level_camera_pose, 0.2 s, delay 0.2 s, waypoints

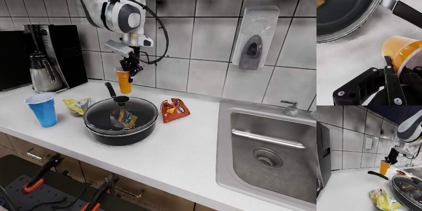R -132 239 720, -14 98 11, -80 -18 58, 3. Camera 370, 1 46 89, 100 -1 0
R467560430486598511420482558003

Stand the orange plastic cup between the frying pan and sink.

R470552427485598510420482557000
